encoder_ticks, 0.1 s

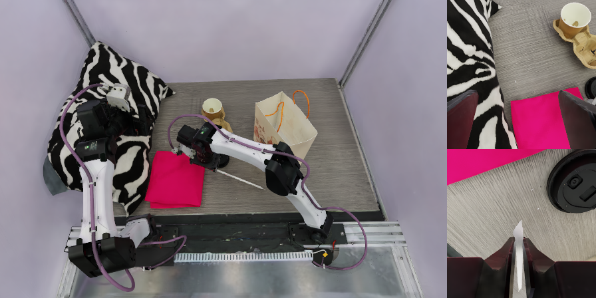R joints 60 131 121 -72 4 -10, 238 71 92, 11 10 -99, 93 -36 7, 8. L joints 12 61 68 -32 25 11, 329 310 308, 89 -24 -40, -26 -97 1, 86. Camera -170 9 952, 50 2 -87, -1 -100 -3
2726,3534,3424,1230,2089,1938,8,2189,2740,2816,1682,2331,2173,86

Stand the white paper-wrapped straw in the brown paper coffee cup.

2700,3407,3327,1381,2132,1962,5,2189,2740,2816,1682,2331,2173,87
